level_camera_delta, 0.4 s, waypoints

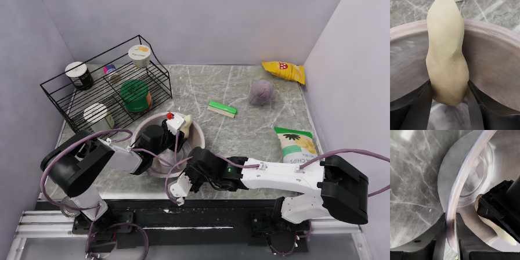R -8 760 292, -61 76 23, -54 -61 58, 15. L -41 793 445, 60 35 72, 76 0 -64, 45. Camera 861, 2 86 51, 100 -2 0

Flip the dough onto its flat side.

R500500500500500500492 L499508499499500501499
